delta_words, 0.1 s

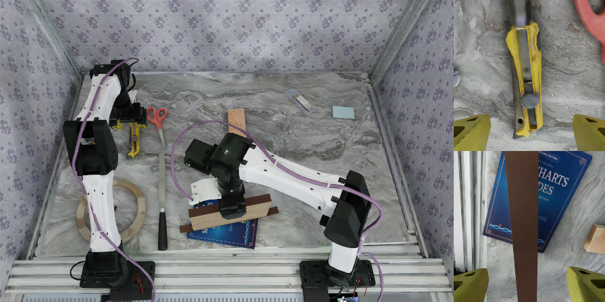R 8 793 302, 1 100 -1, -19 1 98, 60. L -320 900 605, -1 100 -2, 100 1 9, 60. Camera 971, 0 87 49, 100 0 0

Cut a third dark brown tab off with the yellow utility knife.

R right 0 tipaway 0 open 1 L left 3 down 1 away 7 tipaway 1 ccw 2 tipright 1 open 1
